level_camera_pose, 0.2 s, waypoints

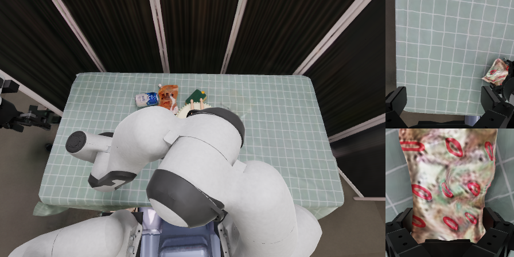R -345 827 160, 0 100 2, -41 2 -91, 79. L -530 553 216, 0 100 -1, 100 0 7, 85. Camera 847, 1 93 37, 100 -1 0
R414707290500600502459502409079 L368638304500600499600500507085

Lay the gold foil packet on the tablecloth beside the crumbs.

R416706289500600501461501408044 L368638304500600499600500506085
